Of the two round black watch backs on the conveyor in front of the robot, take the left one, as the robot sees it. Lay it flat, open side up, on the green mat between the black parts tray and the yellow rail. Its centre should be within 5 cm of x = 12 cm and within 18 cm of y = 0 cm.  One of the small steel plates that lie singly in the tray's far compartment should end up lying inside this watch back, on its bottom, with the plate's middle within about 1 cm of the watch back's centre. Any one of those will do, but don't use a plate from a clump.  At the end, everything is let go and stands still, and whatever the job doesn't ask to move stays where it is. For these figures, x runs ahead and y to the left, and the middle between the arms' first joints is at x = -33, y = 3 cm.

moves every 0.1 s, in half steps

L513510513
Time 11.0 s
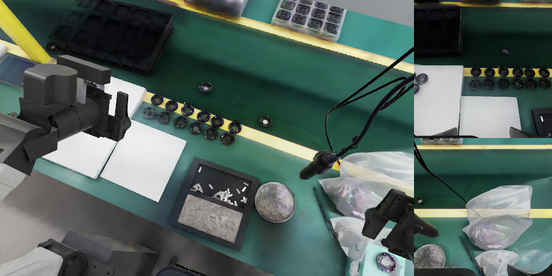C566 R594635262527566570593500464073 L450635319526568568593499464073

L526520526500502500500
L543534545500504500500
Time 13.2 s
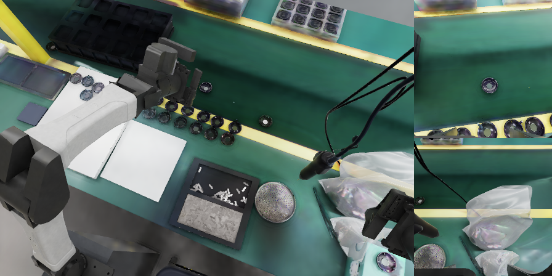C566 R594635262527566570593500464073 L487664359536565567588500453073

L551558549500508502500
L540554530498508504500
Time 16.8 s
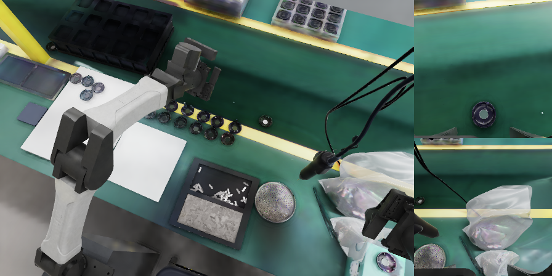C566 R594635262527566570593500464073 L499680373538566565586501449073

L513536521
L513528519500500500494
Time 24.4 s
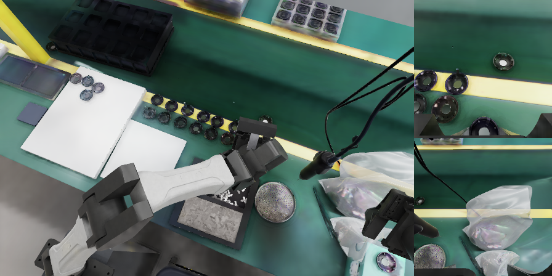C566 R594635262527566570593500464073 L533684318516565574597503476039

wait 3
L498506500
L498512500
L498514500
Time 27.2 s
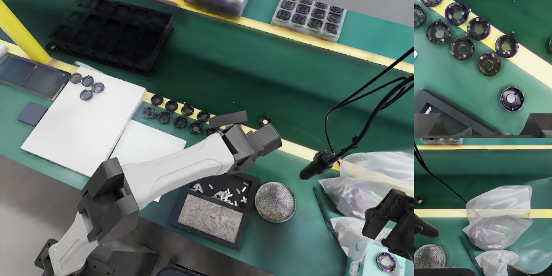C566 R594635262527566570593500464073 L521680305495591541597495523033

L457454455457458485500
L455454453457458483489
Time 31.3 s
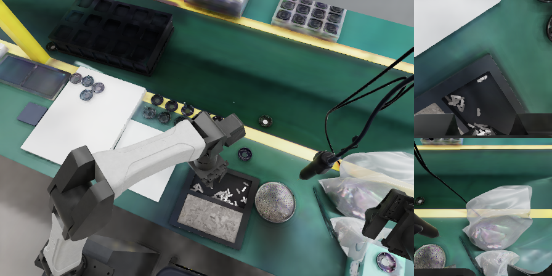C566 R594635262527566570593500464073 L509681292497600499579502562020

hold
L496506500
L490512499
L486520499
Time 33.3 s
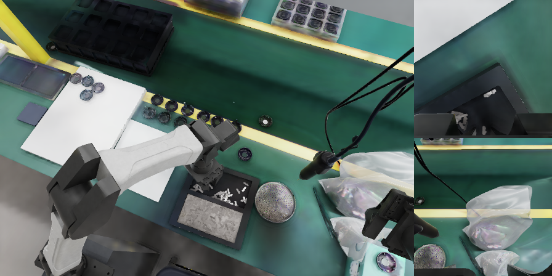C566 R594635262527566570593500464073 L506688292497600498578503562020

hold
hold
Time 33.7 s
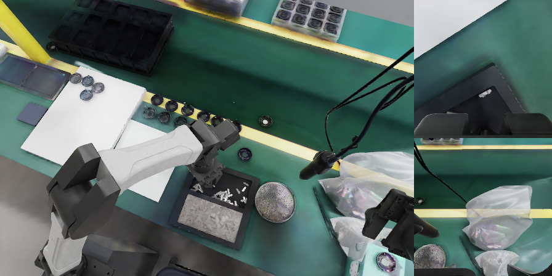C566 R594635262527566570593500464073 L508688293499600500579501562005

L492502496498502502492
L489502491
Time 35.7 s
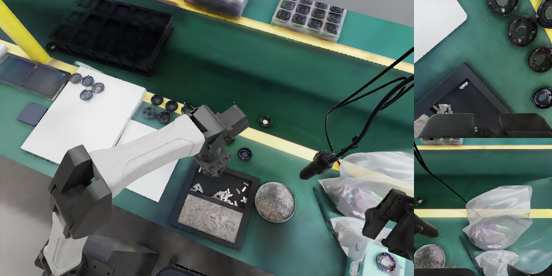C566 R594635262527566570593500464073 L512677299502599510587494549003

L529482520523554513497
L527490520523554515497
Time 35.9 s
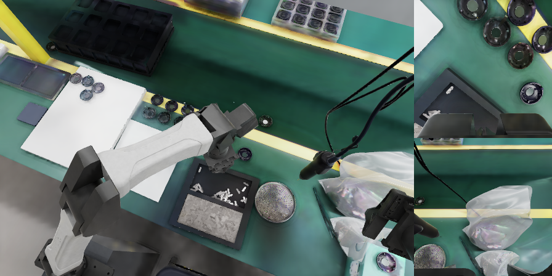C566 R594635262527566570593500464073 L515677301502599515593493537003

L525488524523554513497
L528482528525554512497
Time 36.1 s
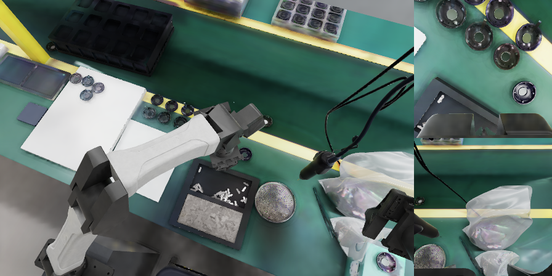C566 R594635262527566570593500464073 L517677304502598520596493525003

L532482528527556510497
L536482528527556510497
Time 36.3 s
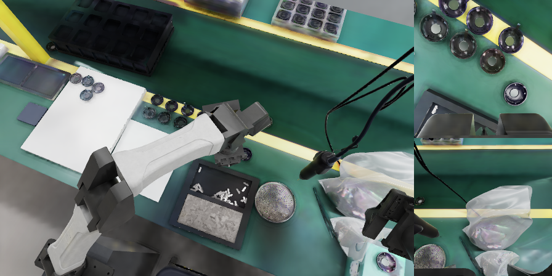C566 R594635262527566570593500464073 L519677306502597525599494513003

L542486531530556508497
L552486537530556504497
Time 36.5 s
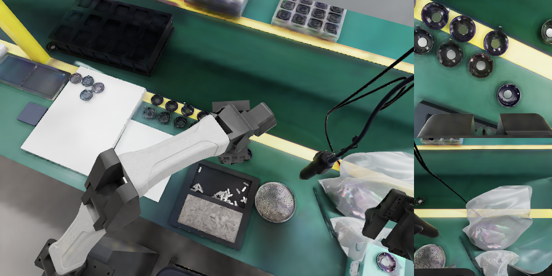C566 R594635262527566570593500464073 L521678308504595530600496500003

L554488539532556504497
L559488544532556502497
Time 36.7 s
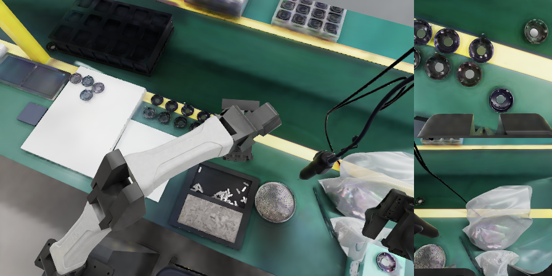C566 R594635262527566570593500464073 L524678311506594534599498487003

L558496540530552500497
L554500533528548500497
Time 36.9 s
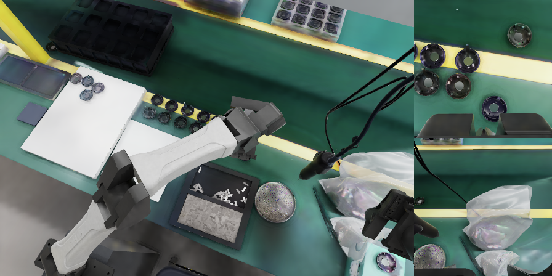C566 R594635262527566570593500464073 L527680314510592538597499476003

L546500527524540499497
L539504518520530499497
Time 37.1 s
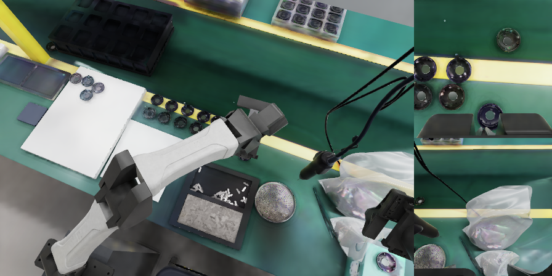C566 R594635262527566570593500464073 L529681316514590541594501467003

L531508510514520499497
L524512503510514499497
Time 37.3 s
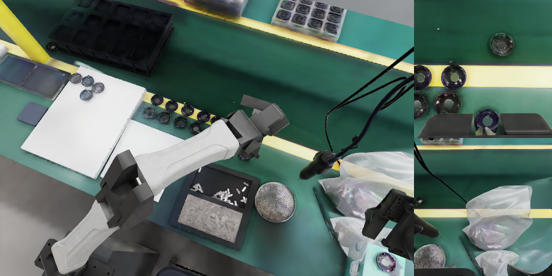C566 R594635262527566570593500464073 L531681318516589543593501464003

L518512497508512500497
L512516495506508502497
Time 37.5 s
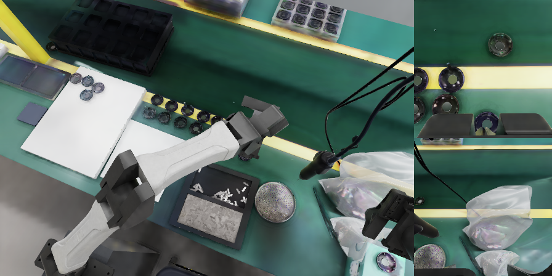C566 R594635262527566570593500464073 L531683318517588544593501462003

L514512493506506500497
L514508493504506500497
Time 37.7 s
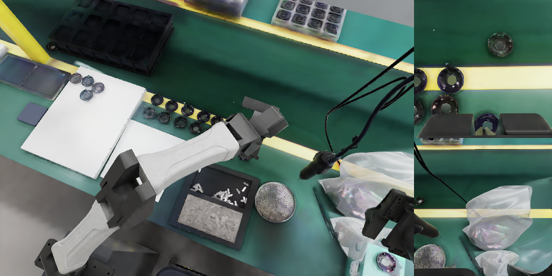C566 R594635262527566570593500464073 L531684318517588544592502462003

L513510491504506500497
L514506493504506500497
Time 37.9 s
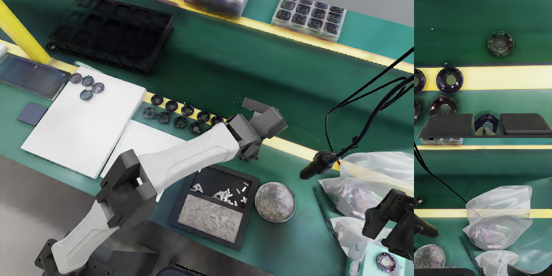C566 R594635262527566570593500464073 L531685318517588544592502461003

L513504491
L512498493
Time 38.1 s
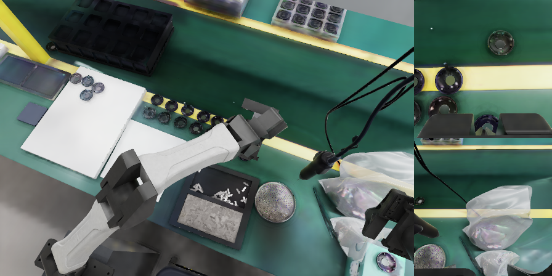C566 R594635262527566570593500464073 L531685318517588544592502461003

L513498491
L513498491
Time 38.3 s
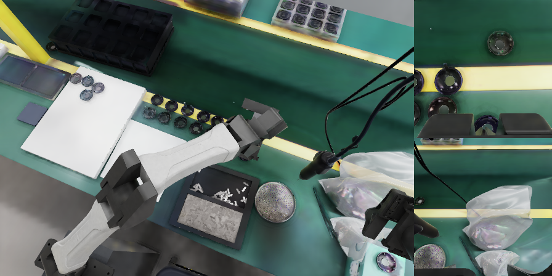C566 R594635262527566570593500464073 L531685318517588545592502461003

L511498491
L511498491
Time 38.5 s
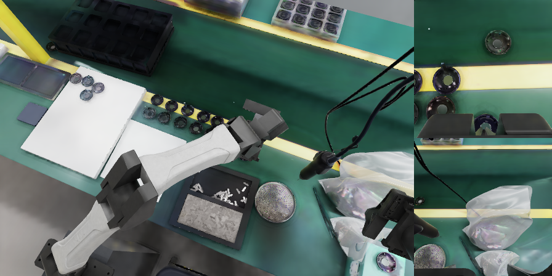C566 R594635262527566570593500464073 L532685317518588545592502460003

L508498494
hold
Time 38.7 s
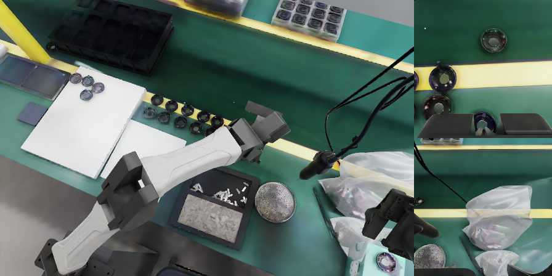C566 R594635262527566570593500464073 L533685316518588545591502459003

L500498504
L500498506
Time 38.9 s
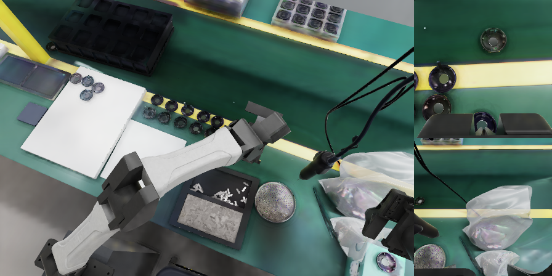C566 R594635262527566570593500464073 L533686316518588545591503459003

L500496506
L500496504
L502496504
L502496504
L502496504
L502496504
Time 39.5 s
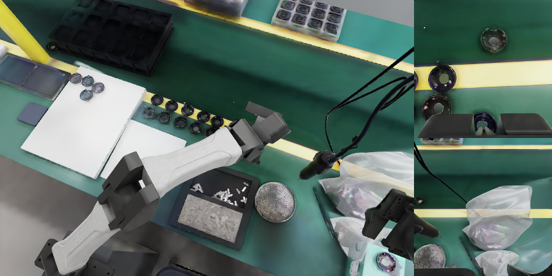C566 R594635262527566570593500464073 L533686317518588545591503459003

L502494502
L504494500
L502496500
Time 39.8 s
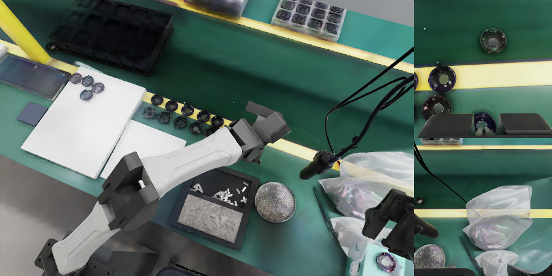C566 R594635262527566570593500464073 L533685317518587545591503459003

hold
hold
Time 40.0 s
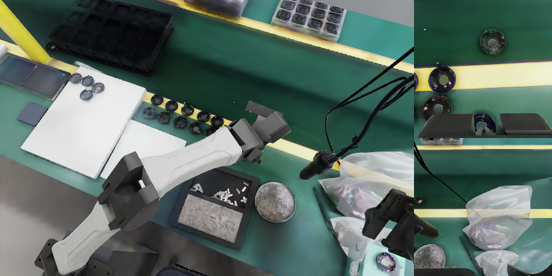C566 R594635262527566570593500464073 L533685317518587545591502459003

hold
L500504500
L500508500
L500510500
L500512498
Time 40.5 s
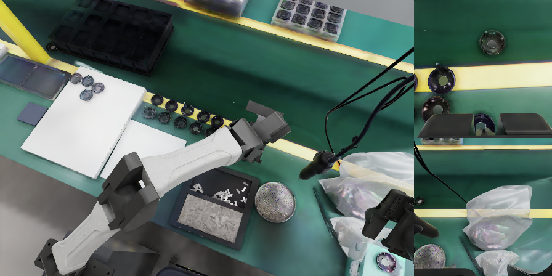C566 R594635262527566570593500464073 L533685317519587546591502459003

L498514498498500500514
L496514498498500502507
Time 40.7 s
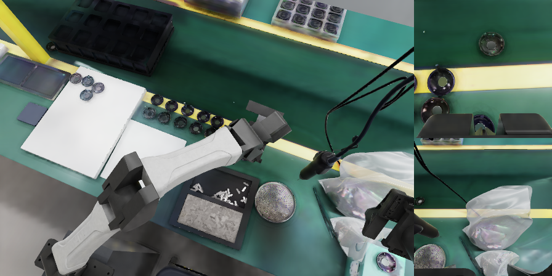C566 R594635262527566570593500464073 L534685317519587546591502459009

L494514496498500502506
L494516494498500502494
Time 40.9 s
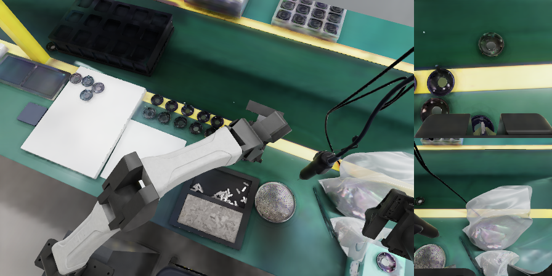C566 R594635262527566570593500464073 L534685317519587546591501459007

L494516494
L492516494
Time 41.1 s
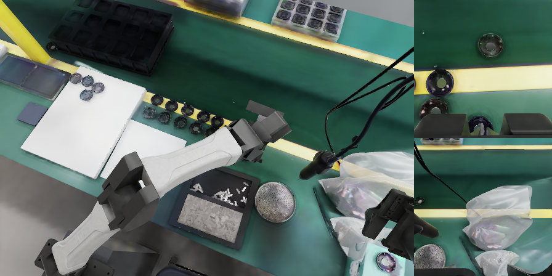C566 R594635262527566570593500464073 L534685317520587546591501459009

L490514493
L492508494
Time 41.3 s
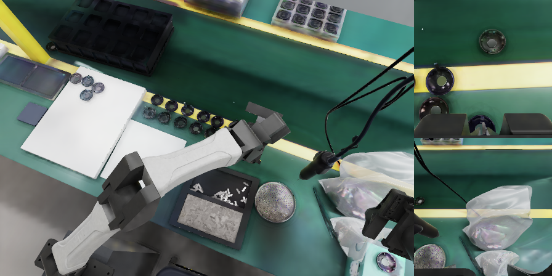C566 R594635262527566570593500464073 L533687317519587545591502459009

L496492496
L500476498
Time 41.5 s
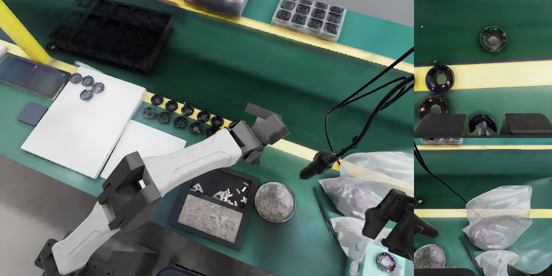C566 R594635262527566570593500464073 L533687317518587545591502459009

L500456500
L500436500
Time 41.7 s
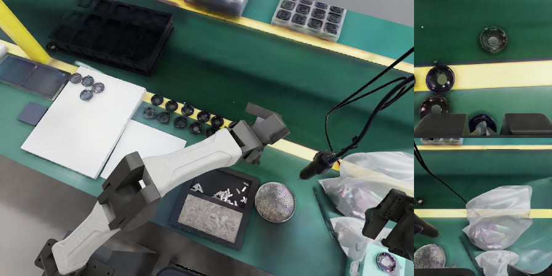C566 R594635262527566570593500464073 L533686317518587545591502459009

L500404500500500500520
L496386496498500500520
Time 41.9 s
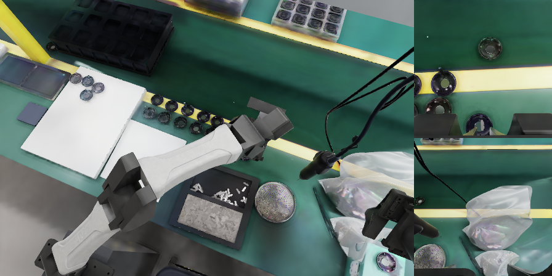C566 R594635262527566570593500464073 L535678318521586547591500459024

L471388480498500504538
L442410462493500510525
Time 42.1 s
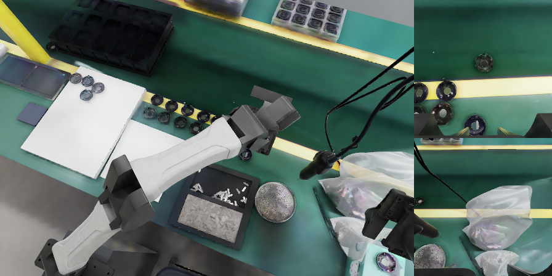C566 R594635262527566570593500464073 L536670319523584548591498459049

L425448449489500515532
L431448456491498511514
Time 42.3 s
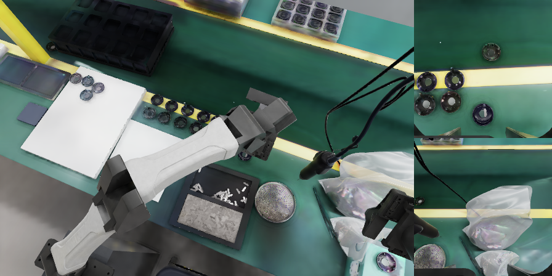C566 R594635262527566570593500464073 L531670315518587545591502459068

L450442467498498504510
L465440476
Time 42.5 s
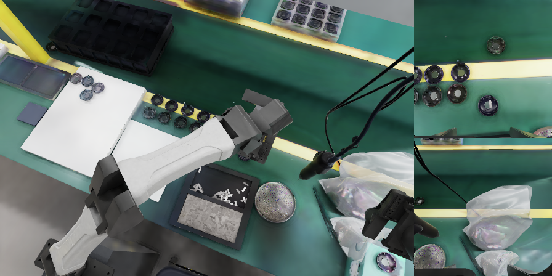C566 R594635262527566570593500464073 L528668314517588544591503459074

L473446482
L475450484
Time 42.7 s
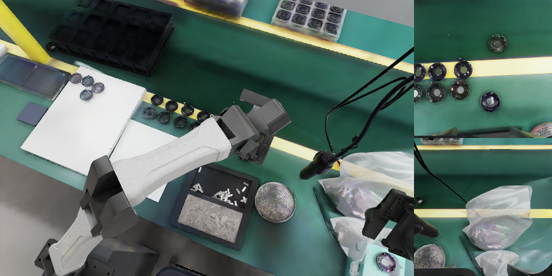C566 R594635262527566570593500464073 L526667313517588544591504459073

L477452485
L475450484
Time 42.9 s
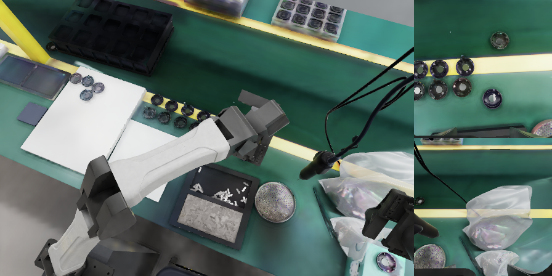C566 R594635262527566570593500464073 L525667312515589544591505459073

L481446487502498494500
L487446489504498492500
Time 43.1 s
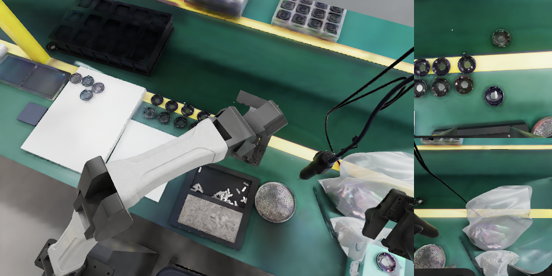C566 R594635262527566570593500464073 L524666311515589543591505459073

L491450491504498492500
L492454494504498492500
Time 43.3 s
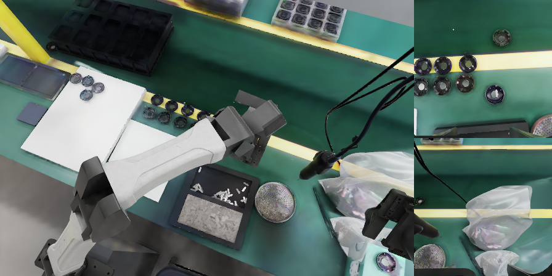C566 R594635262527566570593500464073 L523666311515589543591505459073

L496456496504498492500
L498456498504498492500
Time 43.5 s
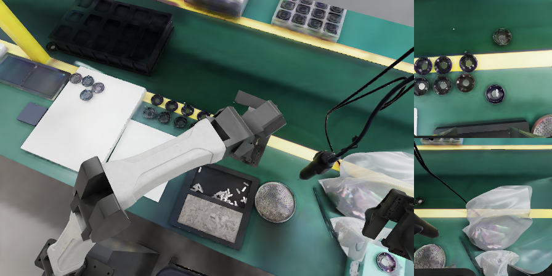C566 R594635262527566570593500464073 L523666311515589543591505459073

L498456498504498492500
L498460498504498492500
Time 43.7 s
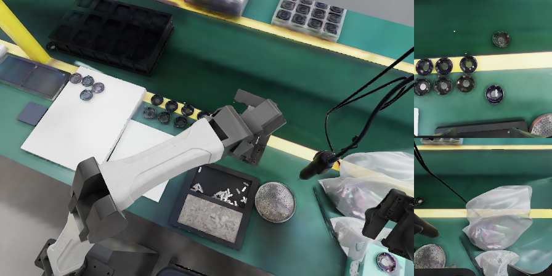C566 R594635262527566570593500464073 L523663311517588544591504459073

L498470498502498494500
L498488498
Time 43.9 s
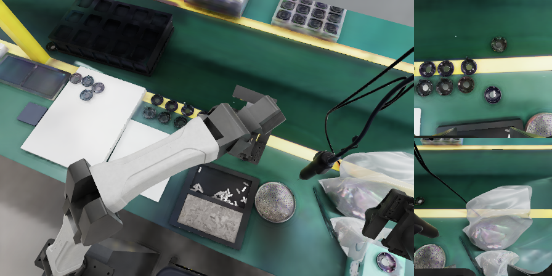C566 R594635262527566570593500464073 L523659311519587546591501459073

L498504498
L498512498
